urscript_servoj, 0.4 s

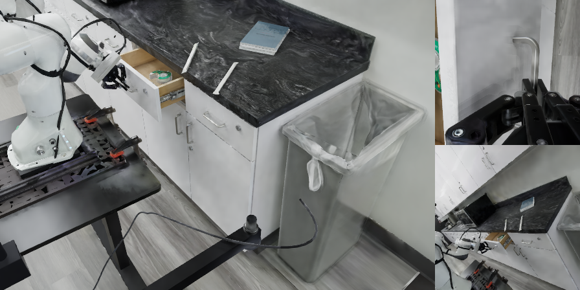R joints 102 59 -41 -138 -12 188 -4, 371 338 -130, 55 -12 -82, -83 -7 -55, 9. Camera -127 -1060 762, 43 63 -65, 82 -57 0
servoj([1.7847, 1.0267, -0.7213, -2.4003, -0.2017, 3.2806, -0.0685])
rq_move(228)

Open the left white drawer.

servoj([1.9264, 0.9310, -0.6852, -2.5334, -0.1649, 3.2568, -0.0054])
rq_move(255)
